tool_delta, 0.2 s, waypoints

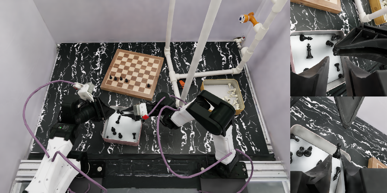R -101 849 413, -99 4 -11, -11 -50 86, 15. L -155 805 405, 60 43 67, 75 -59 -30, 24. Camera 969, -1 86 51, 100 1 0

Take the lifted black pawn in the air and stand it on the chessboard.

R505512501495503498485 L500500500500501500501
